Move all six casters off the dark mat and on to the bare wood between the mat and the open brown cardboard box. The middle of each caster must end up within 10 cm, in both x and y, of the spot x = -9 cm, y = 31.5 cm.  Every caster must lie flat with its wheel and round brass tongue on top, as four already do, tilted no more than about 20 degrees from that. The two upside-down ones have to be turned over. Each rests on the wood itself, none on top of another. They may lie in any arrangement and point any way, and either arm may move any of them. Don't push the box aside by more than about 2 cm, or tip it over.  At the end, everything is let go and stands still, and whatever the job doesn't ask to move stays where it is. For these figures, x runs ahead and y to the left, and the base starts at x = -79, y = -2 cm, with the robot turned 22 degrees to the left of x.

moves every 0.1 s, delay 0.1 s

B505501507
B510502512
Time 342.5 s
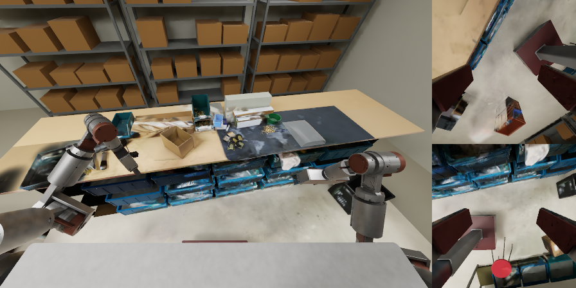C548 R610662333501596529600499500084e627648260 L399659347504600499573496432084e363627287 E500548

B515503516
B518504519
B519504520
B519504521
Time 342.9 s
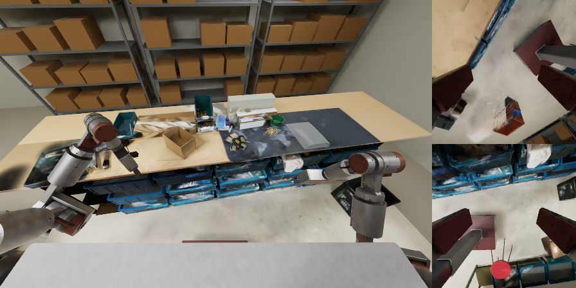C548 R606663336501596529600499500084e623649262 L395660350504600499573496432084e359628290 E500548

B520504521
B520505521
B520505521
B520505521
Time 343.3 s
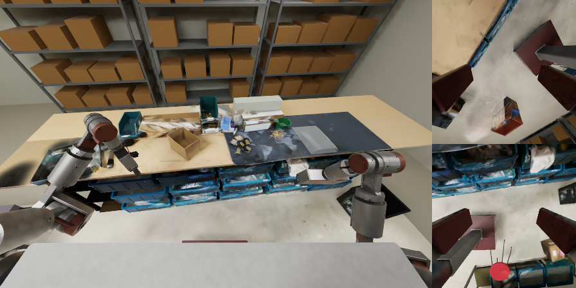C548 R606662335501596529600499500084e623648261 L396660351504600499573496432084e359627292 E500548

B520505521
B520504521
B520504521
B520504521
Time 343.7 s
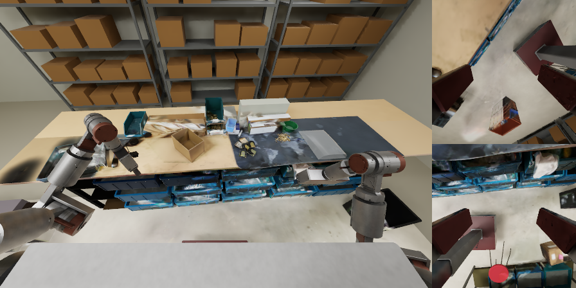C548 R606664338501596529600499500084e623650264 L395662353504600499573496432084e359629294 E500548

B520505521
B520505521
B520505521
B520505521
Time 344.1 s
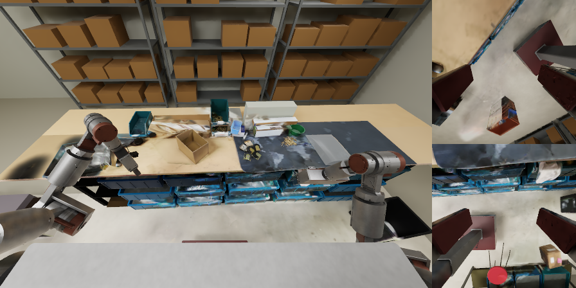C548 R607663337501596529600499501084e625649263 L396661349504600499574496433084e361628289 E500548

B520504521
B520504521
B519504521
B519504521
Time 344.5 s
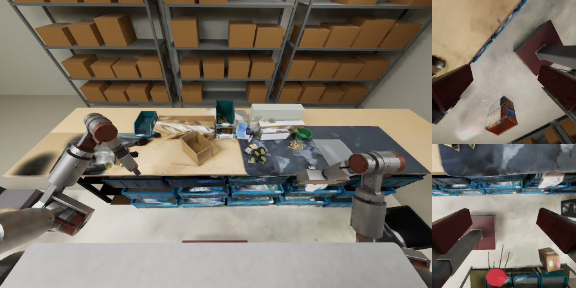C549 R611667332501596529600499500084e628653258 L400664347504600499573496432084e364632288 E500548

B519505521
B520505521
B520505521
B520504521
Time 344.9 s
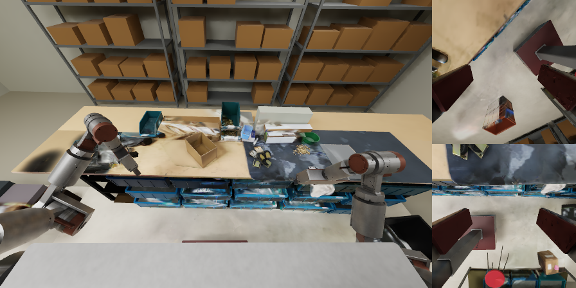C549 R611667335501596529600499501084e629653261 L400665348504600499574496433084e365632288 E500548

B520504521
B520504521
B520504522
B520504521
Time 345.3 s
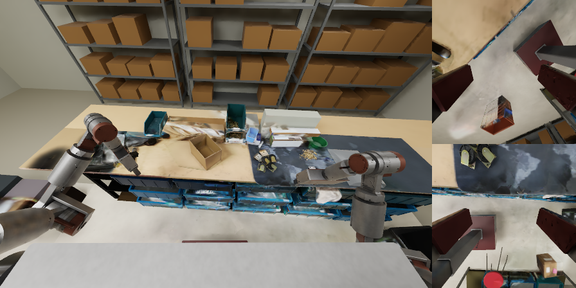C548 R605664336501596529600499501084e623650262 L394662350504600499574496432084e359629290 E500548

B520504521
B520505521
B520505521
B520505521
